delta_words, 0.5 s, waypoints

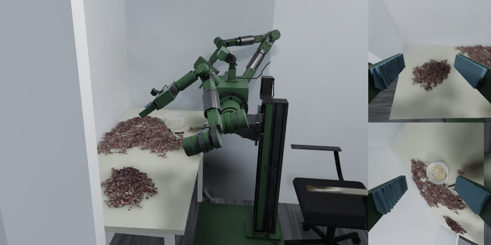R 77 526 2195, -57 82 7, 69 52 -51, 79. L -153 435 1329, -78 62 11, 14 1 99, 86. Camera 811, 0 34 94, 100 0 0

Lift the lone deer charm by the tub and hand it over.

R left 46 down 113 near 65 tipaway 11 ccw 29 tipright 20 close 9 L tipaway 0
